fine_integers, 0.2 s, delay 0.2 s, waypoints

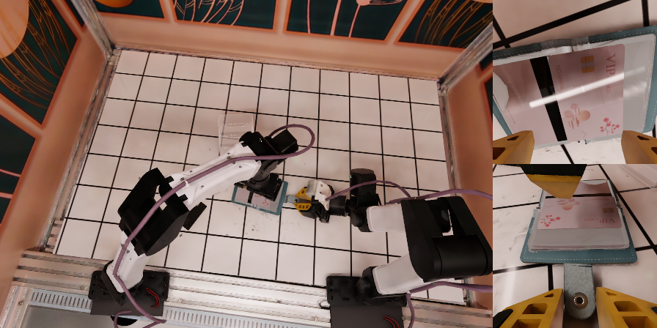R 234 -139 17, 20 88 -44, 97 -24 -3, 20. L 257 -23 48, -4 -6 -100, -38 -92 7, 58. Camera 17 12 868, 36 0 -93, 2 -100 1
23444,-13950,1672,-17501,-13525,-10678,2044,25687,-2334,4810,30185,-6038,-420,5779

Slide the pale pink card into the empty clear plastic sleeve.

23435,-13986,1701,-17483,-13510,-10578,1830,26035,-3403,3475,29998,-4206,-252,5720
